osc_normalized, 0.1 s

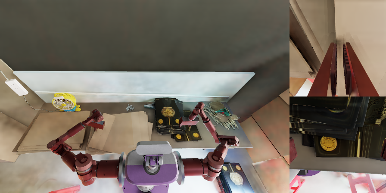R 385 -387 160, 2 3 -100, 5 -100 -3, 92. L 388 522 91, -12 25 -96, -20 -95 -22, 6. Camera -93 57 1224, 63 -4 -78, -2 -100 3

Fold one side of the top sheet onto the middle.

[0.000, 0.000, 0.000, 0.000, 0.000, 0.000, -1.00, 0.007, -0.005, -0.007, -0.021, 0.013, -0.012, 1.00]
